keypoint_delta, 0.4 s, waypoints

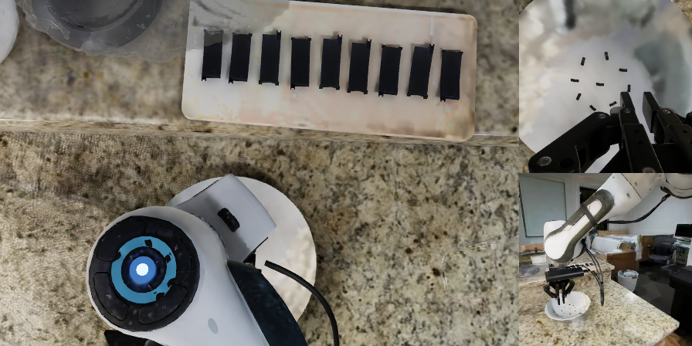R -74 742 -14, 0 100 0, -100 0 7, 16. Camera 803, -1 99 12, 100 1 0

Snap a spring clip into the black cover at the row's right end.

R500513502500500499500500500
